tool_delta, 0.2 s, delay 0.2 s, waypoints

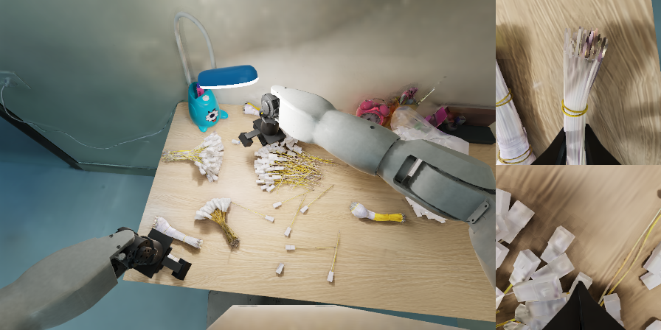R 59 739 459, -9 100 -4, -51 -1 86, 0. L -242 734 89, 3 100 6, -43 6 -90, 15. Base. Head 0 63. Camera 762, 0 89 45, 100 0 0

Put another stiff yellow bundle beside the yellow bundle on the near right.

R499506500501500501500 L499499506500500500515 B500500500
